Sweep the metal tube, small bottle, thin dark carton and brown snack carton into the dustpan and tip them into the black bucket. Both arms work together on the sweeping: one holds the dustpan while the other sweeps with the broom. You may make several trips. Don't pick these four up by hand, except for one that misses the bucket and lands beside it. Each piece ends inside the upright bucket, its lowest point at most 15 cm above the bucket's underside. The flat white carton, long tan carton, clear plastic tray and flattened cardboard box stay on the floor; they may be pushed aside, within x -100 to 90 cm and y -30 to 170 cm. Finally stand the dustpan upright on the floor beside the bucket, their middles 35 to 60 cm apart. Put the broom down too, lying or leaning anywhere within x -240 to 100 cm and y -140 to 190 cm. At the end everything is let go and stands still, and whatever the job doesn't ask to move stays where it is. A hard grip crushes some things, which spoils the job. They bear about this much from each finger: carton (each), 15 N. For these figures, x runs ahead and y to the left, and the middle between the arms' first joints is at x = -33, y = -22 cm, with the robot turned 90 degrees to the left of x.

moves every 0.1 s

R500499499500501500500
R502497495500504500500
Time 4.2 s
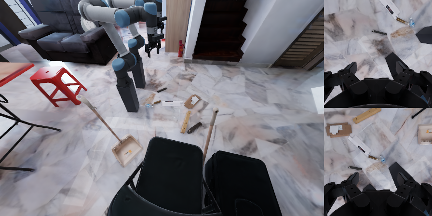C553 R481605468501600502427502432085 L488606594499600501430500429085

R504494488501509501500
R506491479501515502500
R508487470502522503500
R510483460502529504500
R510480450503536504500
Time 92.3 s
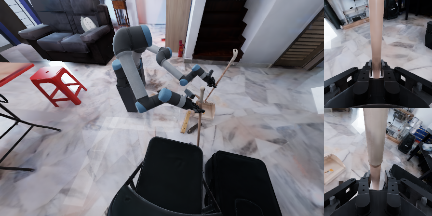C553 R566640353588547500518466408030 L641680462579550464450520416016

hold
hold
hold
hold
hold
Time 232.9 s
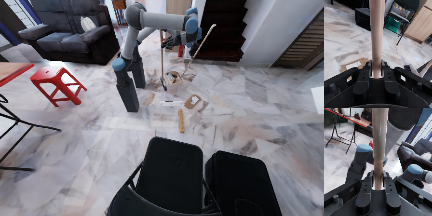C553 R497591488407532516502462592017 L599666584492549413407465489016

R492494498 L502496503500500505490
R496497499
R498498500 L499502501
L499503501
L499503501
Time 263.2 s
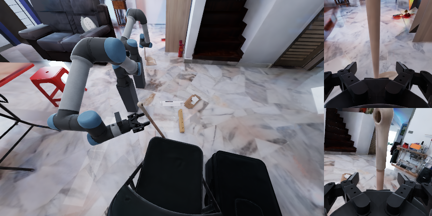C553 R476633333588506547547472416085 L414687784495558581600509499085

R447439489 L501443462476498500500
R446438489 L500442461476498500500
R454447491 L500450465479498500500
R462455493 L499458470483498500500
R474468496 L499471479489499500500
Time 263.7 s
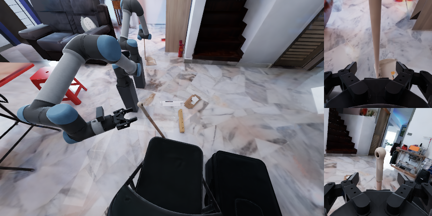C553 R462617330588506547547472416085 L415672774494574567600509499084

R484479498 L499482486493499500500
R491487499 L499489492496500500500
R496491500 L500494495
R498493500 L500496497
R499494500 L500497497
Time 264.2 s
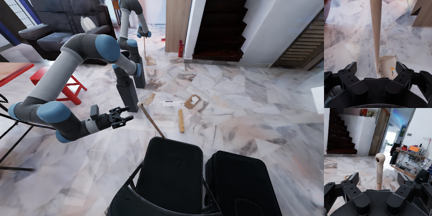C553 R459614330588506547547472416085 L415669772494577563600509499084

R500495500 L499498498
R500497500 L499499498
L499499499
hold
hold
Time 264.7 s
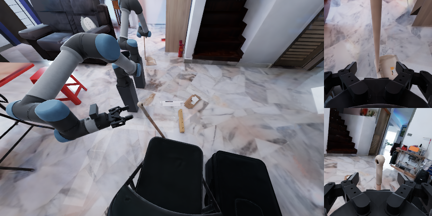C553 R458613330588507547547471416085 L415668771494578563600509499084

hold
hold
hold
hold
hold
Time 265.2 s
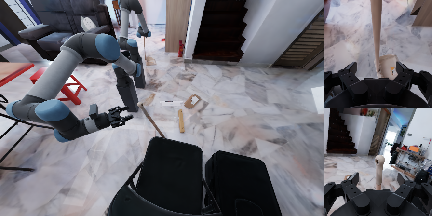C553 R458613330588507547547471416085 L415668771494578563600509499084

hold
hold
hold
hold
hold
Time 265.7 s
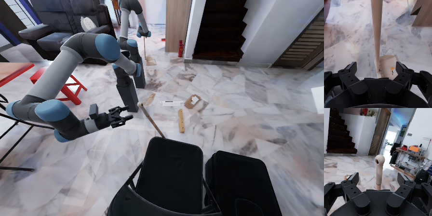C553 R458613330588507547547471417085 L414668771494578563600509499084

done
